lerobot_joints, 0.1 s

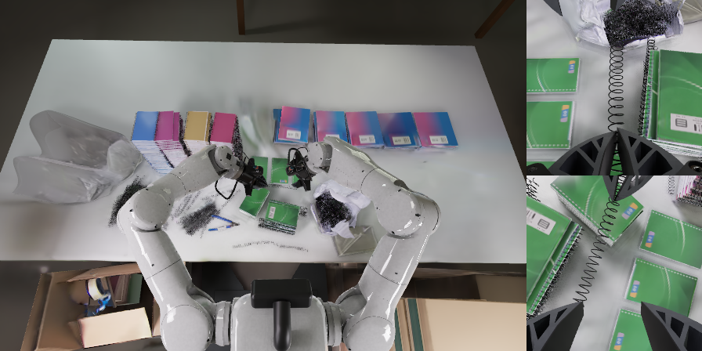R joints 35 -70 -62 -84 69 1 46, 482 -88 204, 5 34 -94, 96 23 13, 43. L joints 161 61 -134 -79 -76 1 -46, 466 23 171, -4 -64 -77, -100 6 1, 11. Camera 58 47 1235, 39 -1 -92, 0 -100 2
{"right_j1.pos": 35.1, "right_j2.pos": -69.9, "right_j3.pos": -61.7, "right_j4.pos": -84.1, "right_j5.pos": 69.2, "right_j6.pos": 0.7, "right_j7.pos": 45.8, "right_grip.pos": 47, "left_j1.pos": 161.4, "left_j2.pos": 61.0, "left_j3.pos": -133.9, "left_j4.pos": -79.4, "left_j5.pos": -76.0, "left_j6.pos": 1.3, "left_j7.pos": -45.9, "left_grip.pos": 12}

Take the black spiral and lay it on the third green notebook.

{"right_j1.pos": 39.0, "right_j2.pos": -63.2, "right_j3.pos": -59.1, "right_j4.pos": -95.3, "right_j5.pos": 75.7, "right_j6.pos": 11.0, "right_j7.pos": 36.1, "right_grip.pos": 46, "left_j1.pos": 160.5, "left_j2.pos": 61.8, "left_j3.pos": -132.2, "left_j4.pos": -79.3, "left_j5.pos": -77.5, "left_j6.pos": 0.0, "left_j7.pos": -45.8, "left_grip.pos": 0}
